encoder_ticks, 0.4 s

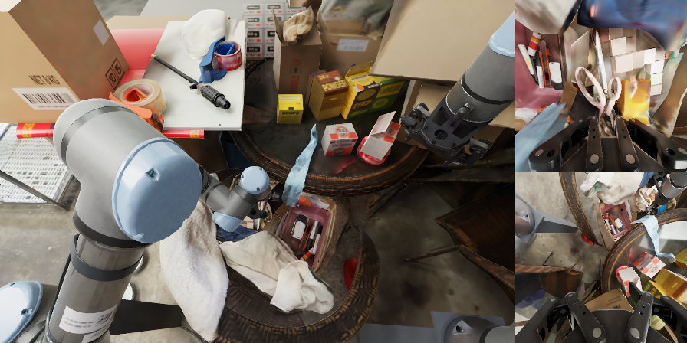R joints -42 -74 -115 -81 79 -87, 384 -330 275, 14 -13 -98, 70 71 1, 87. L joints -126 -140 -112 -3 97 -204, 440 47 -137, 29 -4 -96, 18 98 1, 25. Camera 35 6 739, 51 7 -86, 8 -100 -3
1568,1205,741,1122,2945,1053,87,620,460,770,2014,3156,-277,25

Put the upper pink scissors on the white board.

1568,1205,741,1122,2945,1053,88,611,506,744,1995,3158,-298,0
